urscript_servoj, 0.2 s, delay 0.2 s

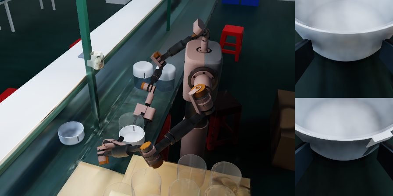R joints -43 82 5 -86 38 37 13, 386 103 61, 26 72 -65, 94 -34 0, 73. L joints 25 51 11 -56 33 -71 -62, 447 276 59, -26 -77 -59, -95 32 0, 73. Camera 108 1615 1360, 12 -82 -56, -99 -14 0
servoj([-0.7566, 1.4343, 0.0903, -1.4982, 0.6558, 0.6415, 0.2245]) # right
rq_move(15) # right
servoj([0.4445, 0.8901, 0.1855, -0.9774, 0.5815, -1.2345, -1.0830]) # left
rq_move(16) # left

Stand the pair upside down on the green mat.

servoj([-0.7438, 1.4403, 0.0937, -1.5017, 0.6707, 0.6541, 0.2213]) # right
rq_move(39) # right
servoj([0.4410, 0.8835, 0.1807, -0.9973, 0.5823, -1.2343, -1.1006]) # left
rq_move(38) # left
